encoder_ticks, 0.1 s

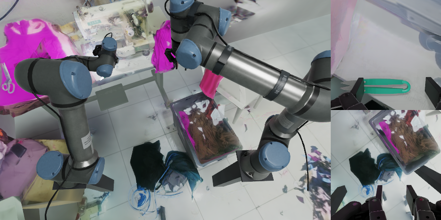R joints -30 -98 -77 -101 89 -286, 377 -90 359, -3 -8 -100, -26 -96 9, 35. L joints -98 -122 -103 -37 108 -54, 628 340 20, 18 28 -94, 74 -67 -6, 82. Camera -173 7 1049, 44 -2 -90, -4 -100 1
1709,938,1177,902,3061,-1201,35,938,665,877,1631,3278,1432,82

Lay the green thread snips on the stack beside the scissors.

1709,938,1177,902,3061,-1201,35,941,670,870,1637,3278,1436,83
